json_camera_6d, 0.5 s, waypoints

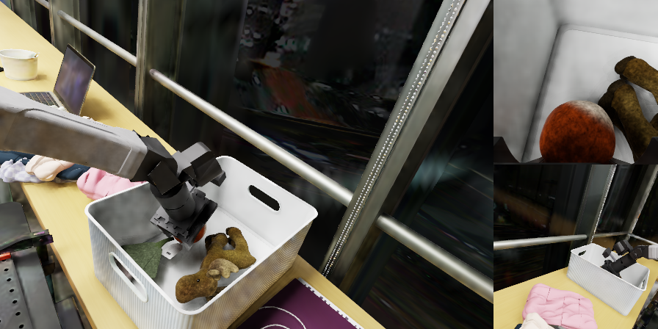R -147 163 681, 6 51 86, 86 42 -30, 48. Camera 551, 21 -85 -48
{"arm": {"position": [-0.147, 0.163, 0.681], "rotation": [0.514, -0.752, 0.412, 0.856, 0.419, -0.303], "gripper": 0.048}}

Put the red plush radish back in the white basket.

{"arm": {"position": [-0.149, 0.175, 0.685], "rotation": [0.507, -0.752, 0.421, 0.859, 0.404, -0.313], "gripper": 0.010}}
